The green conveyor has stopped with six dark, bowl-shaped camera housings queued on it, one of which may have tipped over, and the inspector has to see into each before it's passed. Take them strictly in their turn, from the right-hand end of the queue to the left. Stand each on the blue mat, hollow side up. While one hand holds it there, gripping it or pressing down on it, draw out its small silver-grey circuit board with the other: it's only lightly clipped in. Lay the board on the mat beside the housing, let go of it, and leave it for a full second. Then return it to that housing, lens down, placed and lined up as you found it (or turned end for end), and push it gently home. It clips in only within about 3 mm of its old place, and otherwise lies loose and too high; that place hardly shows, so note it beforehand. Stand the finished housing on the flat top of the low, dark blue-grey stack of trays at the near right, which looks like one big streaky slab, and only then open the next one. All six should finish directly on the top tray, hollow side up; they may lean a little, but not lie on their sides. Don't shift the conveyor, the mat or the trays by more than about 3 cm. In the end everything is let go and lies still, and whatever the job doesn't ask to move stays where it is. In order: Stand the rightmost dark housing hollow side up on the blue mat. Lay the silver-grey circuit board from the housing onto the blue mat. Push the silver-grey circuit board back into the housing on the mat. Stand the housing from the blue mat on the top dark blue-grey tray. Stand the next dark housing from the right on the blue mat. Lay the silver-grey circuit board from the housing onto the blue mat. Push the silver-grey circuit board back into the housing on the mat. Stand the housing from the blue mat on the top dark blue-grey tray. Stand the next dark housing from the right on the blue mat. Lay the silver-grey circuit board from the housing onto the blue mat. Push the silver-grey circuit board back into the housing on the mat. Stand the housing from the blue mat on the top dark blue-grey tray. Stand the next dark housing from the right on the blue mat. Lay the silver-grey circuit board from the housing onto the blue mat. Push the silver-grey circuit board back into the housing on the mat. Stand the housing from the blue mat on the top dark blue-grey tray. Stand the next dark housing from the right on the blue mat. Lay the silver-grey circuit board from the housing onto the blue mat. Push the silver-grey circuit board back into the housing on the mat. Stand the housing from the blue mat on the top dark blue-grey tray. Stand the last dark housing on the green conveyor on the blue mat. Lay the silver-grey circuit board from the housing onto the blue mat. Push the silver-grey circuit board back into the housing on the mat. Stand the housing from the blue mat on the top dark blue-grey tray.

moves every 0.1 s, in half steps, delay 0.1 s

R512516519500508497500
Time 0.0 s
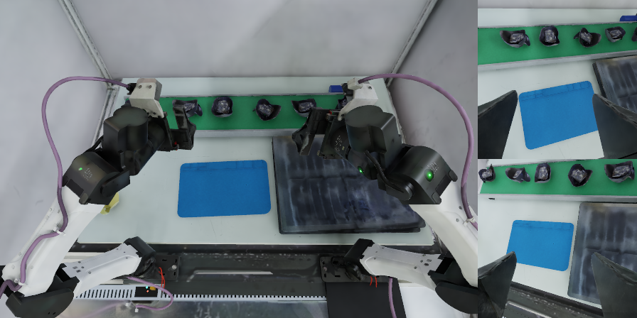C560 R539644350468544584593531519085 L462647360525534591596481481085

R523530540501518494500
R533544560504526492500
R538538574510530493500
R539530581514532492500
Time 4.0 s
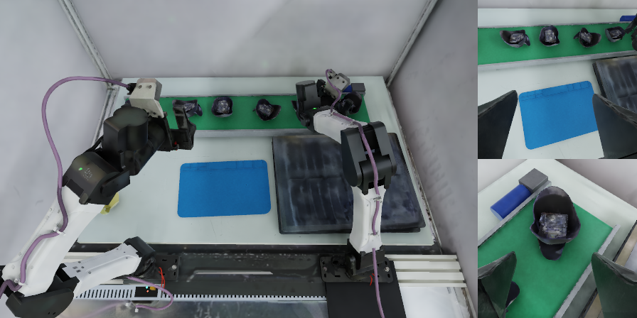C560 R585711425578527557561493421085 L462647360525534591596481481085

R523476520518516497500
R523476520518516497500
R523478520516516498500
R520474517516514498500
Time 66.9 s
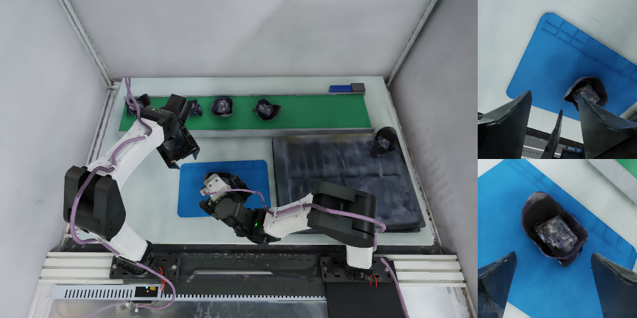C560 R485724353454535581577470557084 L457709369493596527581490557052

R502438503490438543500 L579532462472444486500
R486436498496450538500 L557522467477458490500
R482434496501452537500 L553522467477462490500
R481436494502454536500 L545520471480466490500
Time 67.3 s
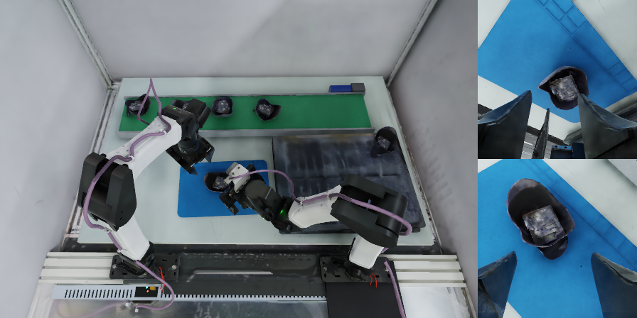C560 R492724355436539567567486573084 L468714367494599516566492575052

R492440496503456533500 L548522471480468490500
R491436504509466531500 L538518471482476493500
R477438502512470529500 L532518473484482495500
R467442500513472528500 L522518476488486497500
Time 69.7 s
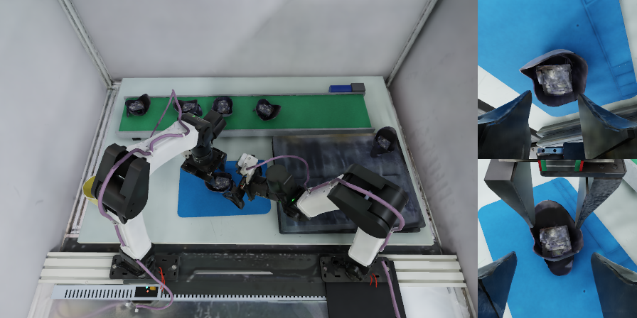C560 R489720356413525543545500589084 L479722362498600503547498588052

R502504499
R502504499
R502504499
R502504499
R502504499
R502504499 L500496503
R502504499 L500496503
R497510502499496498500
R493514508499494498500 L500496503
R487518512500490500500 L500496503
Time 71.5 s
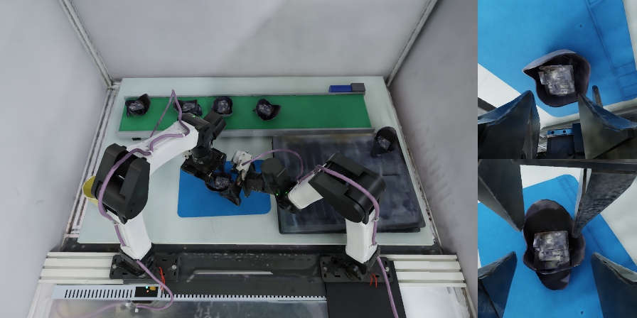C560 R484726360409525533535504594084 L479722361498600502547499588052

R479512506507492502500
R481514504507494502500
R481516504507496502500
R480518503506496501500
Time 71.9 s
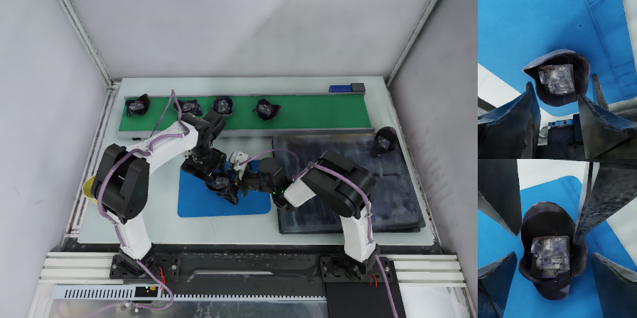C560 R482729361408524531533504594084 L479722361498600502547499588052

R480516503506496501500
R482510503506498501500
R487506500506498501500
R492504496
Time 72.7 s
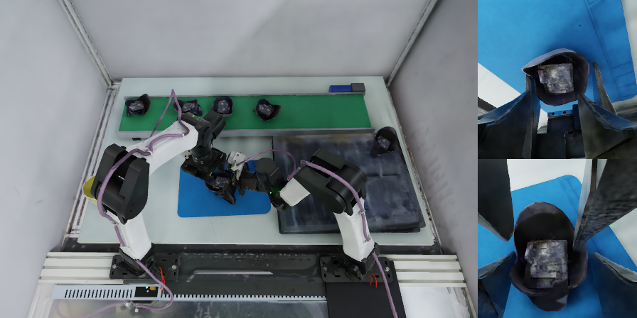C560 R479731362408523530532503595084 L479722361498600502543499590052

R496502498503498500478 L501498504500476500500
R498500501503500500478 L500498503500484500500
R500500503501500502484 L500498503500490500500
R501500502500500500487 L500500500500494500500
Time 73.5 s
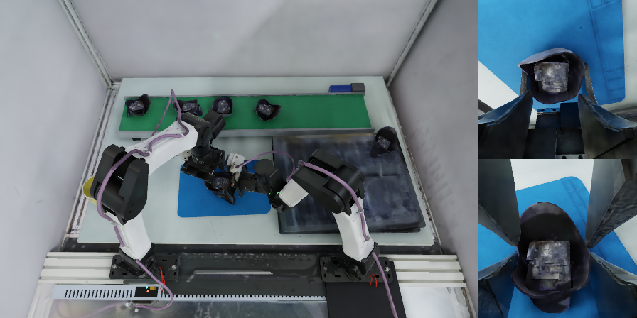C560 R479732362407523530531501595076 L479721362498600502533499594052

R503514500498500494490
R502514499498500494490
R503516498497500492490
R503514498496500495490
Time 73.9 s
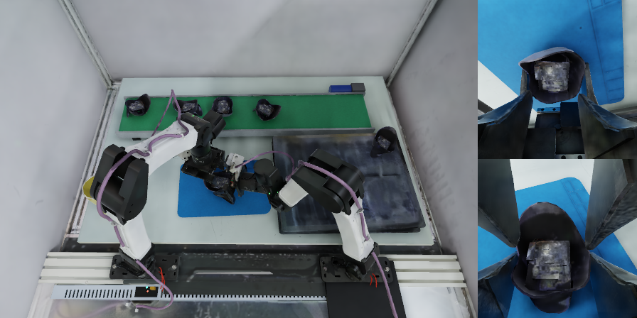C560 R478732362407523530531500595076 L479721362498600502533499594052

R503514498496500495490
R505514496496500495490
R505514496496500495490
R505514496496500495490
R505514496496500495490
R505514496496500495490
R505512496496500495490
R505512496496500495490
R505512496496500495490
R505512496496500495490
R505512496496500495490 L502510499503500500500
R505512496496500495490 L506516498506498501500
R505512496496500495490 L507522500509498498500
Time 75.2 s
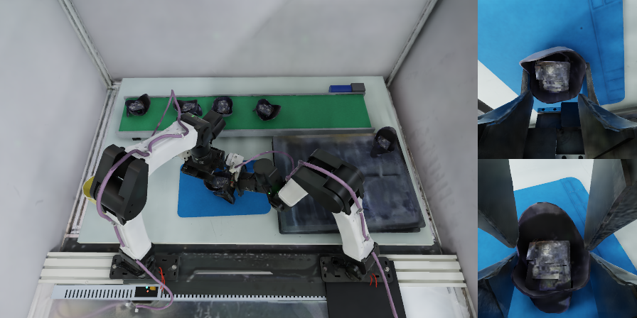C560 R478732362407523530531500595076 L479722362498600502533499594052

R505512496496500495490 L511520504512496499500
R505512496496500495490 L511518512513496498500
R505512496496500495490 L508516514512496499500
R505512496496500495490 L505518514507498500500
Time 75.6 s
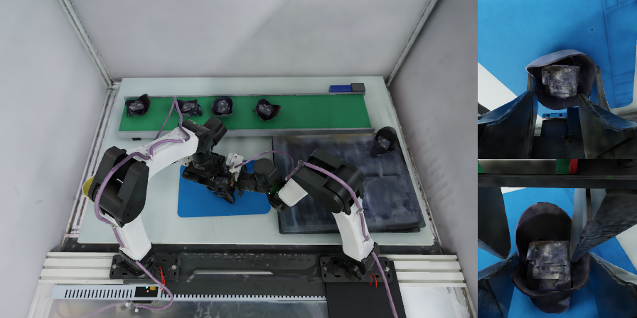C560 R478732362407523530530500595076 L480725359498600503533498595052

R505512496 L502514513
R505512496495502496490 L504510512
R505512496495502496490 L504510512
R505512496495502496490 L506508511
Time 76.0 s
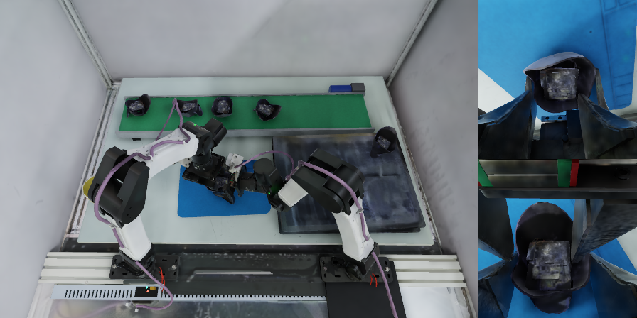C560 R478732362407523530530499595076 L479726360498600504532497595052

R505512496495502496490 L506508511
R505512496495502496490 L506508511
R505512496495502496490 L504508509
R505510496495502496490 L503508508
R503510498 L500510500
R503508498 L498508497
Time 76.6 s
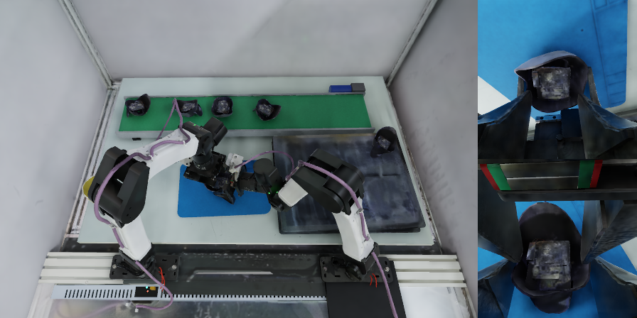C560 R478732362407523530530499595076 L481726362499600507532493595052

R503508498 L496508495
R503508498 L496506495
R503508498 L496502495
R503508498 L498500497
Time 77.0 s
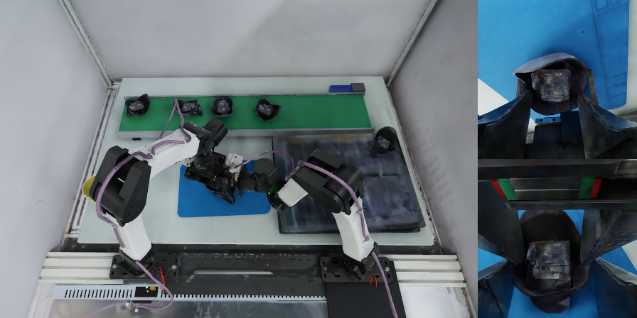C560 R478732362407523530530499595076 L480727362499600506532494595052

R504508499
R503508498
R503508498
R503508498
R503508498 L499504498498500504500
R503508498 L498508497
R503508498 L499514498497500502500
R503508498 L501514502496498501500
R503508498 L502516503
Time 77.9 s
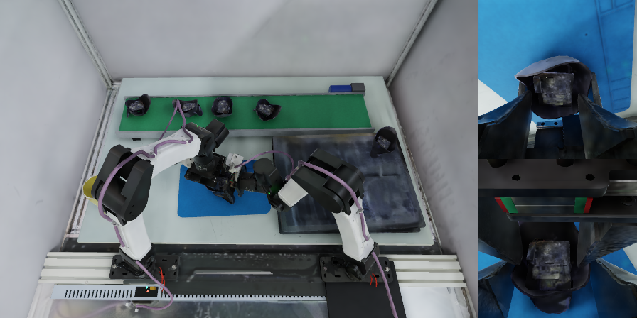C560 R478732362407523530530499595076 L480728361497600505532496595052

R503508498 L505520504496498501500
R504508499 L505516504
R503508498 L505514504
R503508498 L504514502497500500494
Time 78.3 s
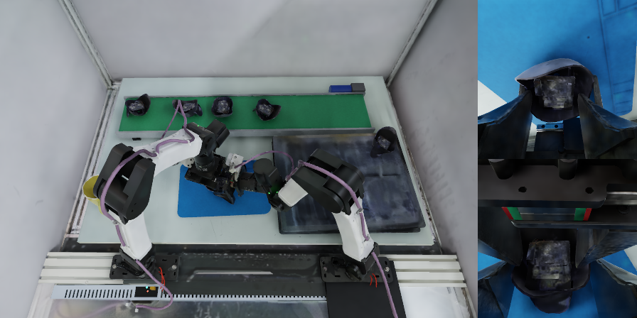C560 R478732362407523530530499595076 L480729361496600504532498595052

R503508498 L504514502497500500494
R503506498 L504514502499500498495
R503508498 L506512505
R503506498 L506512505
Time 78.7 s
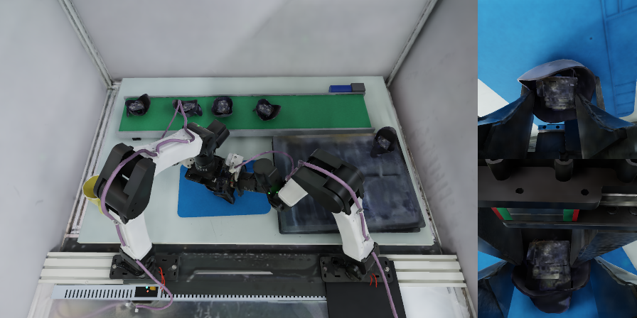C560 R478732362407523530530499595076 L480729360496600503532499595046

R503506498 L506512505
R503506498 L505512504499500498500
R503506498 L504512502
R503508498 L504512502498500497483
R503506498 L504512502498500497483
R503506498 L504512502498500497488
R503506498 L503510498496500498491
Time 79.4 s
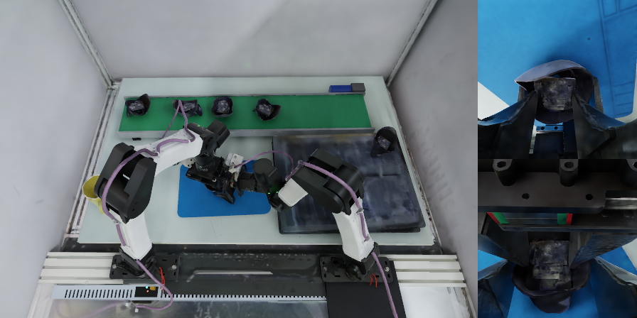C560 R478732362407523530531500595076 L480729361496600503532498595039

R503508498 L503510498496500498491
R503508498 L503510498496500498491
R503506498 L500502497
R503506498 L498492497
R503506498 L495476496497500500490
R503508498 L493462498498500501490
R503506498 L485430496498500507490
R503506498 L476400495497500510490
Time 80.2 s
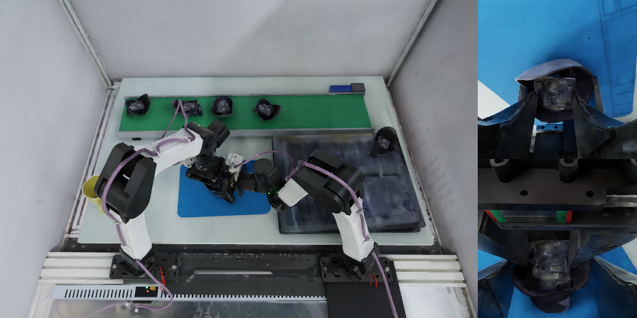C560 R478732362408523530531500595076 L480728361495600503532499595039

R503508498 L447388503498500514490
R503506498 L415392507499500518490
R503508498 L392418509498502521490
R503508498 L381440515500502520490
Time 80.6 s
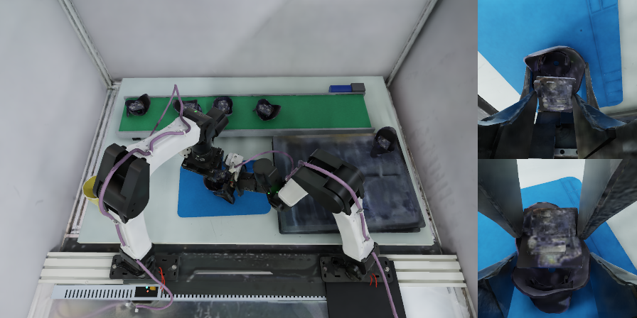C560 R478732362408523530531500595076 L474716363489599501530503595039

R503506498 L395458517502506519490
R503506498 L415490517503508518490
R503506498 L432516519503508518490
R503508498 L449518516505508514490
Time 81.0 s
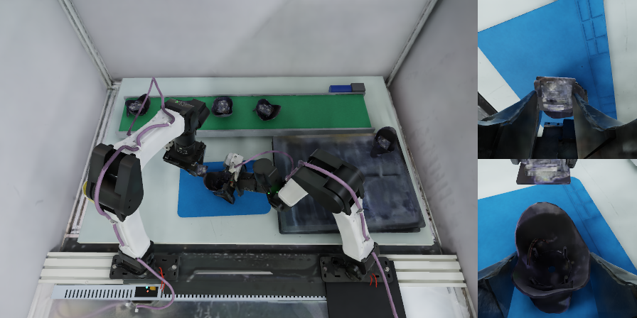C560 R478732362408523530531500595076 L462716366482598499530507595039

R503508498 L464536512504506512490
R503508498 L477544512504506512490
R503508498 L484548512504504512490
R503506498 L488542511506504511490
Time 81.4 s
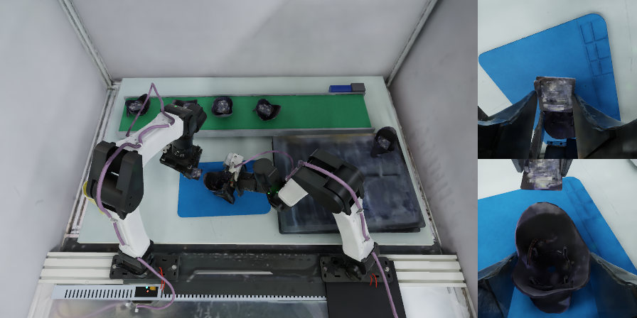C560 R478732362408523530531500595076 L458722366476597498531509595039

R503506498 L490526513508502507490
R503508498 L492516513509502506490
R503506498 L495512514508502504490
R503506498 L496514511505502504490
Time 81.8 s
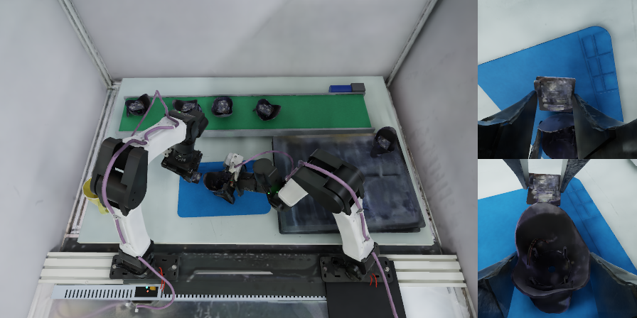C560 R478732362408523530531500595076 L457728366473596498531510595039

R503508498 L495514506505502504490
R503508498 L496512505505502504490
R503506498 L496510505505502504490
R503508498 L498508507505502504490
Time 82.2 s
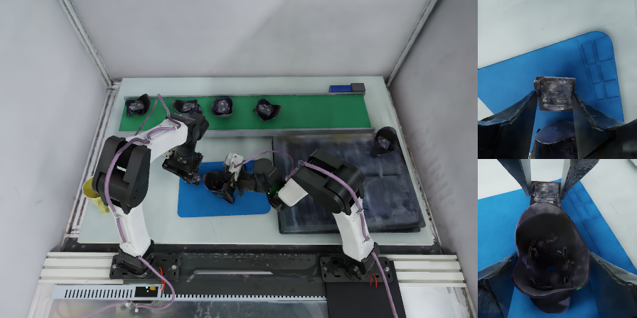C560 R478732362408523530531500595076 L456732367473596499531510595039

R503506498 L496504505
R503508498 L496498505
R503508498 L496494505
R503508498 L495492506
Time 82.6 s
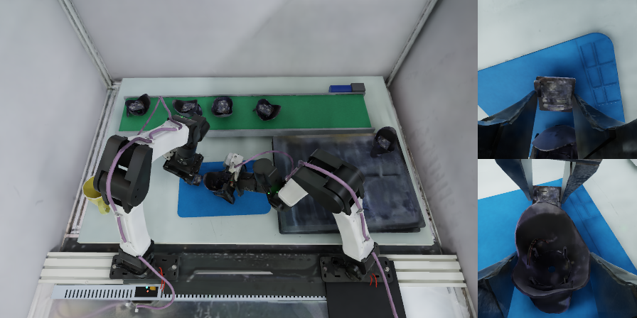C560 R478732362408523530531500595076 L456733367472596499531510595039

R503508498 L495492504
R503506498 L495492504
R503508498 L495492504
R503508498 L497492502
R503508498 L498492501
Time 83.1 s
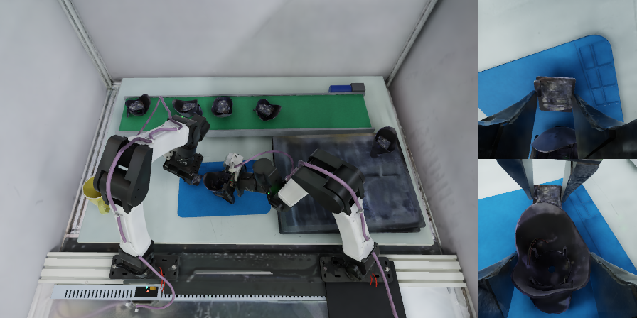C560 R478732362408523530531500595076 L456733367471596500531510595039

R503508498 L500494503
R503508498 L501494502
R503506498 L501494502
R503508498 L501494502
R503508498 L501494502
R503506498 L501494502
R503508498 L501494502
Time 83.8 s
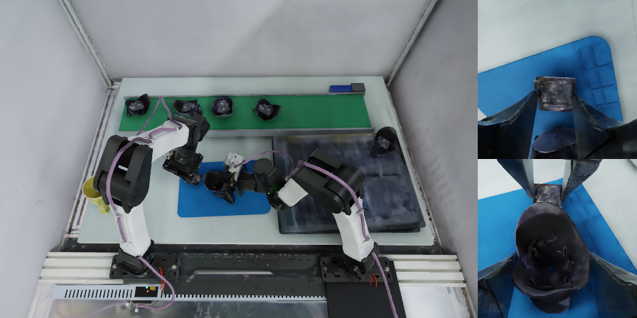C560 R478732362408523530531500595076 L456733367471596500531509595039

R503508498
R503508498
R503508498
R503508498
R503508498 L502502499
R503508498 L500504500
R503508498 L500506500
R503508498 L500506500
R503508498 L502506499
R503508498 L502506499
R503508498 L500506500
R503508498 L500506500
R503508498 L499506498497500500525
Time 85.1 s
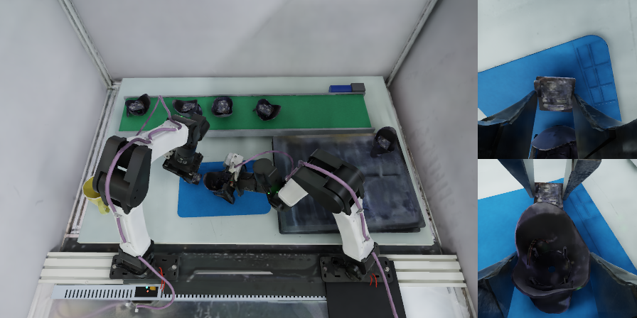C560 R478732362408523530531500595076 L456733368471596501531508595039

R503508498 L500506497497500500525
R503506498 L500506497497500500521
R503508498 L500506497
R503508498 L500506497
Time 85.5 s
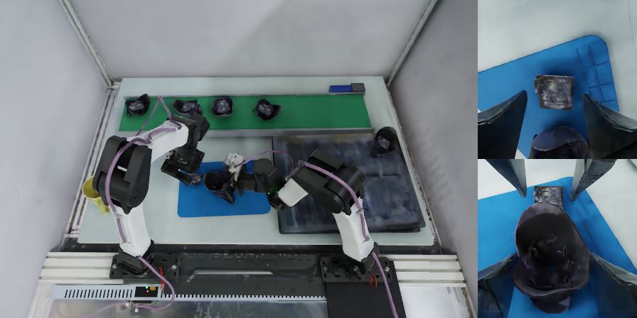C560 R478732362408523530531500595076 L456733368471596501531508595062

R503508498 L500506497
R503506498 L500504497
R503508498 L500504497
R503508498 L500504497
R503508498 L500504497
R503508498 L500504497
R503506498
R503508498
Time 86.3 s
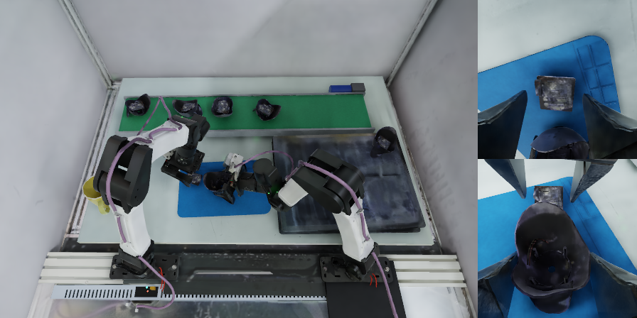C560 R478732362408523530531500595076 L456733367471596501531509595062

R503508498
R503508498
R503508498
R503508498
R503508498
R503508498
R503506498
R503508498 L498506501
R503508498 L498512501497500502500
R503508498 L498512501
R503508498 L500508503
R503508498 L500498507
R503506498 L500494507
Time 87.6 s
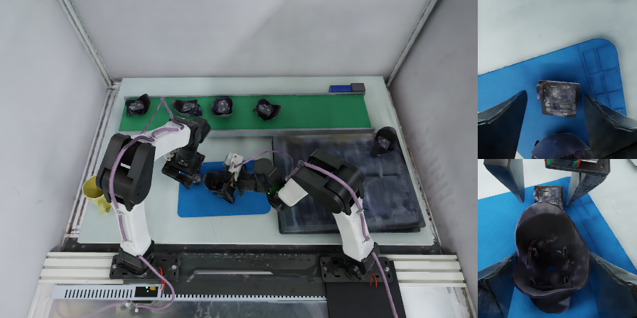C560 R478732362408523530531500595076 L456736366470595498531512594062

R503508498 L500494507
R503508498 L500494507
R503506498 L500494507
R503506498 L500494507
R503508498 L502494506
R503508498 L502494506
R503506498 L502494506
R503508498 L502496506
R503508498 L500498503
R503506498
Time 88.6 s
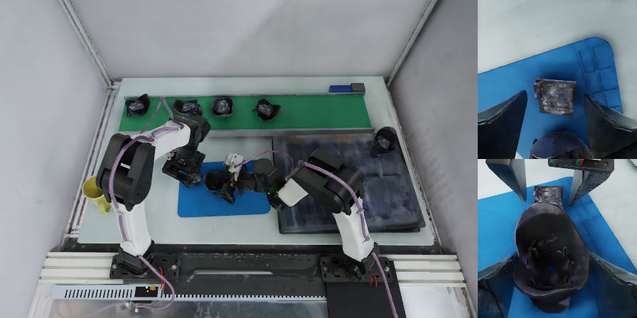C560 R478732362408524530531500595076 L456735367471596499531511594062

R503506498
R503506498
R503506498
R503508498
R503506498
R503508498
R503508498
R503506498
R503508498
R503508498
R503508498
R503506498 L500500500500500500467
R503506498 L500500500500500500467
R503506498 L500500500500500500476
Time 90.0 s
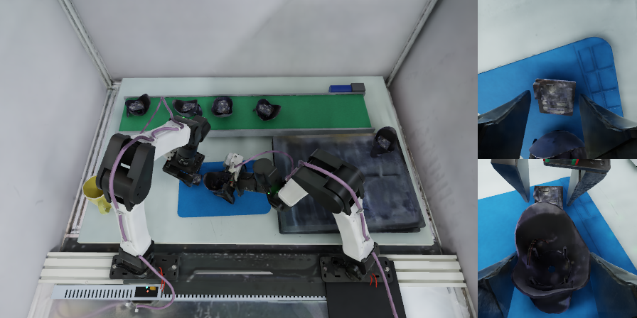C560 R478732362408524530531500595075 L456735367471596499531511594046

R503508498 L500500500500500500491
R503508498 L500500500500500500491
R503506498 L500500500500500500491
R503508498 L500472500
R503508498 L500446500500500497490
R503506498 L500408500501500492490
R503506498 L500376500502502486490
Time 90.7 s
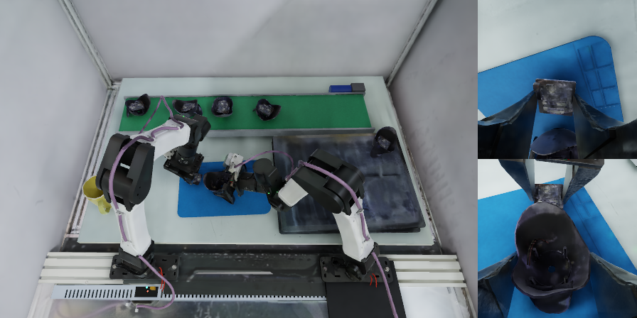C560 R478732362408524530531500595075 L456733368471596499531510594039

R503506498 L509364488500502483490
R503508498 L514368475494502482490
R503508498 L539414455490502483490
R503506498 L564456442485502484490
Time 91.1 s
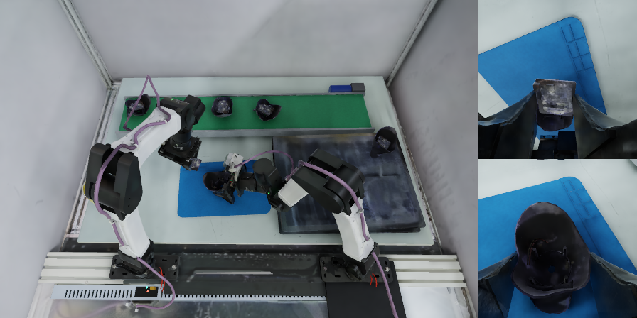C560 R478732362408524530531500595075 L458713371477597506533502595039

R503506498 L573486440486500485490
R503508498 L587506446488498484490
R503506498 L587520456492494483490
R503506498 L576526465494492485490
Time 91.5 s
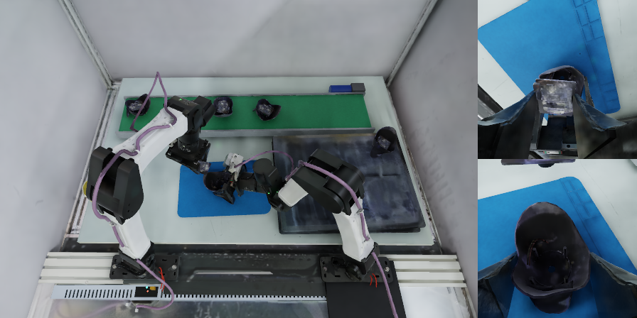C560 R478732362408524530531500595075 L467710364482598503536504593039

R503506498 L562546476495492484490
R503508498 L547556489495492484490
R503508498 L538560497496492485490
R503506498 L536554501496494485490
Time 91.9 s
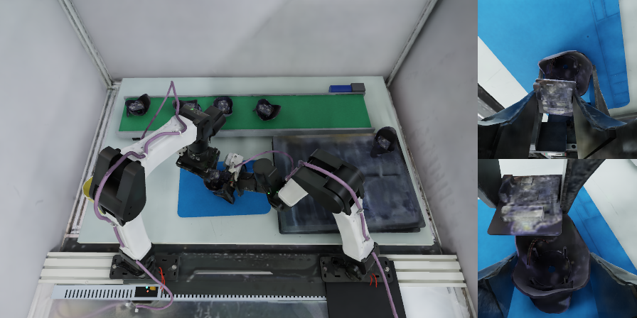C560 R478732362408524530531500595075 L474716360486599502536503593039

R503508498 L532544503498496487490
R503506498 L530540500497496490490
R503506498 L526536498496496491490
R503506498 L525534496495498494490
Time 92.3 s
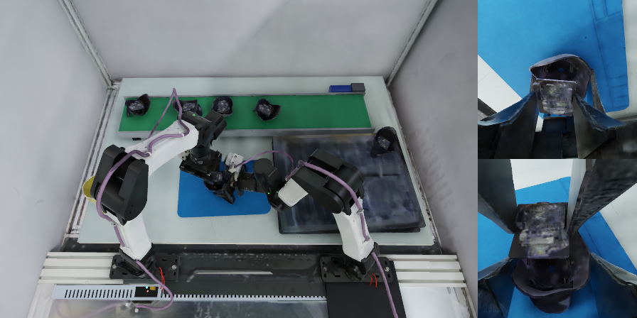C560 R478732362408524530531500595075 L476721362490599503534501594039

R503508498 L524536495495498494490
R503506498 L522536493494498495490
R503508498 L521534492494498495490
R503506498 L520530493494498495490
